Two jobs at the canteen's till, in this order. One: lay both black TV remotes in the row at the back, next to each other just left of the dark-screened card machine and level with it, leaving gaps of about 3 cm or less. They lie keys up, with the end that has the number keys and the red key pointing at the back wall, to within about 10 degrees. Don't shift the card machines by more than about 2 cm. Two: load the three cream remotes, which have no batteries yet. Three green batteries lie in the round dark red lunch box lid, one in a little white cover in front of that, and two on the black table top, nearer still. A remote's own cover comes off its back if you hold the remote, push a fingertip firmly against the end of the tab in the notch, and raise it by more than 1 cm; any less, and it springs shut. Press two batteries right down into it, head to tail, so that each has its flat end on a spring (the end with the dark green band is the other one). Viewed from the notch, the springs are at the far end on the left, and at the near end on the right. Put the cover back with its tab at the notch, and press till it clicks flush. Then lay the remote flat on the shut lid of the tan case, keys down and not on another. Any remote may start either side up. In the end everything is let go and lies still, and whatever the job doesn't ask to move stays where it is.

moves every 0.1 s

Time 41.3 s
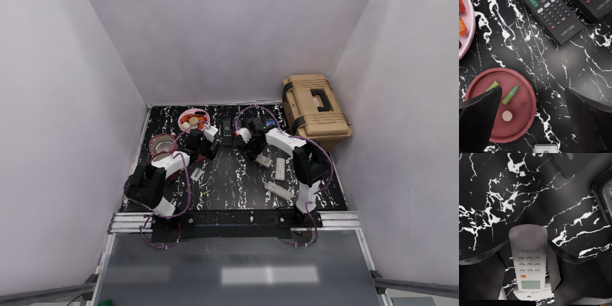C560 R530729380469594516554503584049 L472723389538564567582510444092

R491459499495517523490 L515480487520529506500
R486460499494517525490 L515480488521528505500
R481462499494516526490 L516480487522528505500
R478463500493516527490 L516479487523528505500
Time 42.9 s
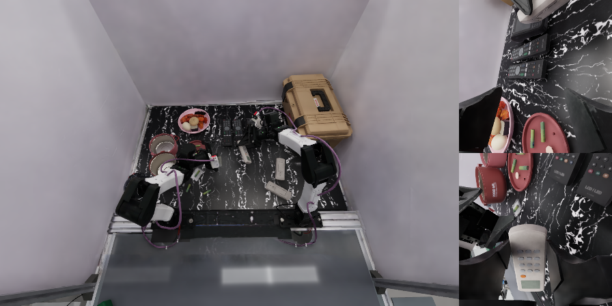C560 R514708385415550515552582523049 L485709377581528552515575436092

R479472503483505527490 L520477484532520500500
R479473503482503527490 L521480485532519500500
R479472503482502526490 L520484486531518499500
R484474501488501521490 L515487488524514499500
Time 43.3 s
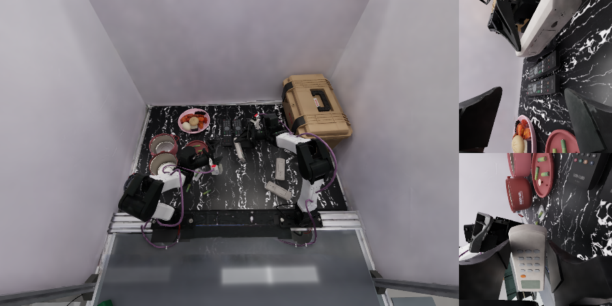C560 R509707387408536514537593504049 L489705375587517546507588453092

R485474500490500519490 L514488489523512499500
R486475499492499518490 L514486490522511498500
R487478499492498517490 L514490490521511498500
R489482496494497514490 L510494490516509499500
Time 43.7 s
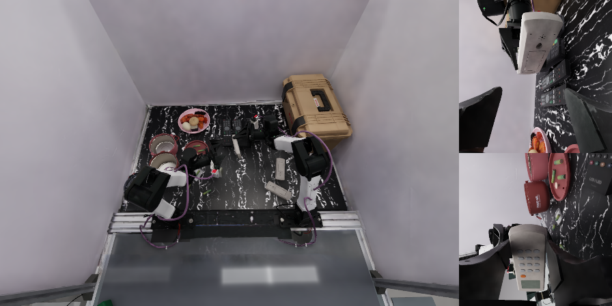C560 R506705389403522514521597490049 L493704375591509540504595470092

R490485494494497513490 L506493490512507499500
R491486494494497513490 L504492489509505499500
R491489494493497513490 L504496490506504500500
R492492494493497513490 L503500490504504500500
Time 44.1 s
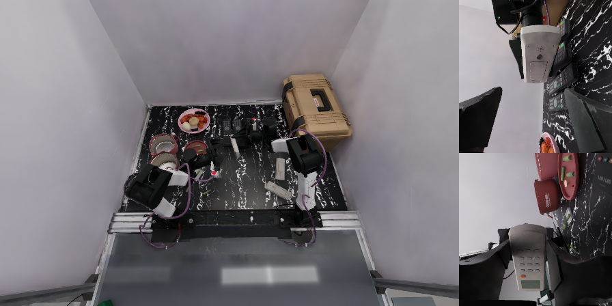C560 R504705390402514512512598482049 L494701375592505538505597477092

R494489494496497510490 L502502491502503501500
R496485493500497507490 L501502493501503501500
R498482493503498505490 L501502496
R498483493504498504490 L501500497
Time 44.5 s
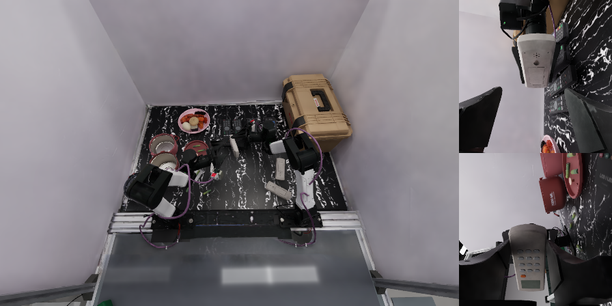C560 R503706390401509511506597477049 L495702373593505535503598478092

R498486493503498503490 L500500499
R498488493503498502490
R499489494503498502490
R499490495502499501490
